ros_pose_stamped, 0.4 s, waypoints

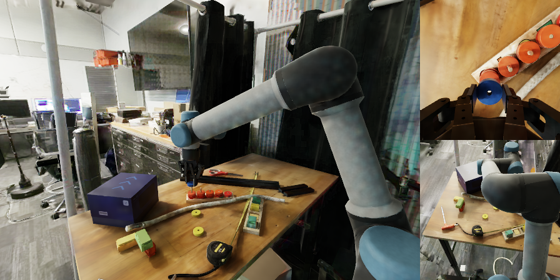R 642 29 91, 1 1 -100, -97 -25 -1, 33. Camera 16 471 461, 73 -64 -24, -66 -75 -1
pose: {position: {x: 0.6420, y: 0.0288, z: 0.0909}, orientation: {x: -0.791, y: 0.611, z: -0.002, w: 0.008}}
gripper: {position: 0.0330}

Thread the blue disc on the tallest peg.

pose: {position: {x: 0.6416, y: 0.0281, z: 0.0829}, orientation: {x: -0.791, y: 0.611, z: 0.000, w: 0.004}}
gripper: {position: 0.0002}
